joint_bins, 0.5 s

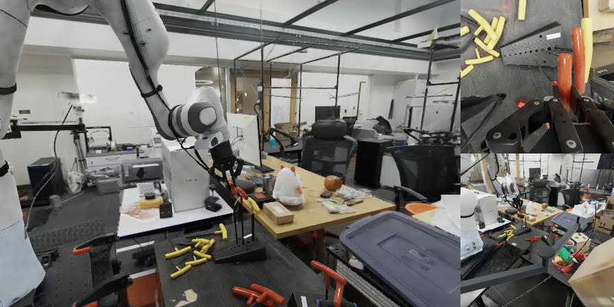R joints 0 19 3 -130 -21 164 135, 596 42 300, 26 -6 -96, 88 -40 26, 17. Camera 162 -579 570, 56 81 -20, 82 -57 -2

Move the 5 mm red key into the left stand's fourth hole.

134 138 127 138 126 126 134 1
